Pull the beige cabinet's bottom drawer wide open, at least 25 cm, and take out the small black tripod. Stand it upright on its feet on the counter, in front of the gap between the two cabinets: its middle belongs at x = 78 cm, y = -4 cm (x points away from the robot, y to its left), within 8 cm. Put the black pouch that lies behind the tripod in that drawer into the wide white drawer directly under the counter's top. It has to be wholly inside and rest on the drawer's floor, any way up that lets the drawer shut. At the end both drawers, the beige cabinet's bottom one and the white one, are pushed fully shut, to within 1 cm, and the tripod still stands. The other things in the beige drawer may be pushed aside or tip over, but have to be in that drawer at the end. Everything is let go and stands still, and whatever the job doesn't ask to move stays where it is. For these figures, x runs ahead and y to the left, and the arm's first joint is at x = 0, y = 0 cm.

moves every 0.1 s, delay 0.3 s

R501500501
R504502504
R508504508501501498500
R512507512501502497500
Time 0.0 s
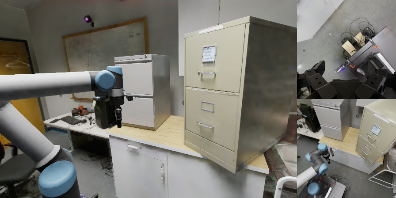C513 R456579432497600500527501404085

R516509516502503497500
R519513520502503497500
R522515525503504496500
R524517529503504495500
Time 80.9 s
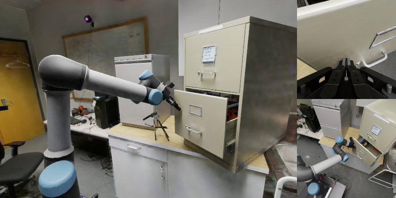C513 R546570463567574509513500401001

R516499508
R512499505
R512499506
R513499506
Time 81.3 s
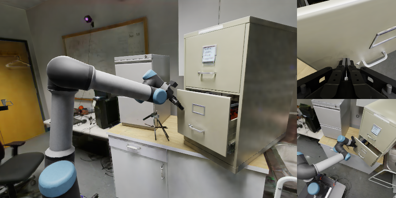C513 R551570466567574509513500401001

R516499508
R516499508
R516499508
R516499508
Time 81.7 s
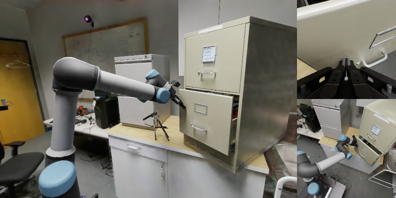C513 R555570468567574509513500401001

R516499508
R517499508
R512499505
R512499505
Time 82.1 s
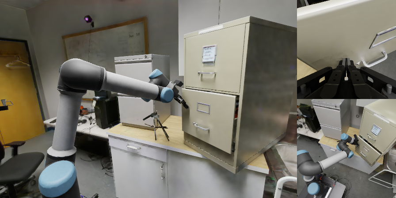C513 R560570472567574509513500401001

R513499506
R512499505
R507499503
R504499501
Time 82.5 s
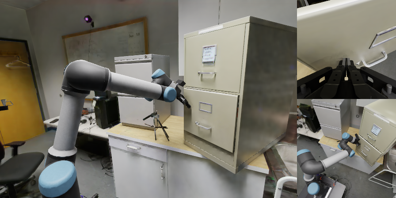C513 R564570474567574509513500401001

R488486492
R472473482
R458462474500500499540
R457462474500500499540
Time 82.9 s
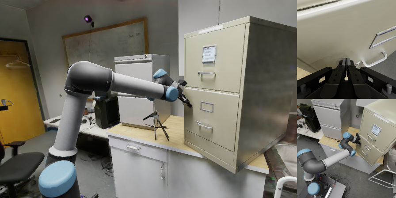C513 R565569474567574509513500401001

R455461473500500499540
R455461473500500500540
R454461473500500500540
R455462474500500500540
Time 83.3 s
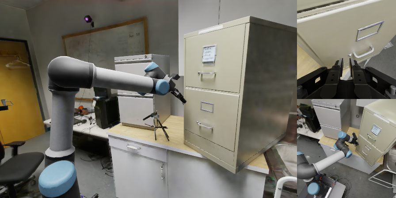C513 R549556464568573509513500401027

R471476484500500500533
R487490493500500500520
R499500500500500500508
hold
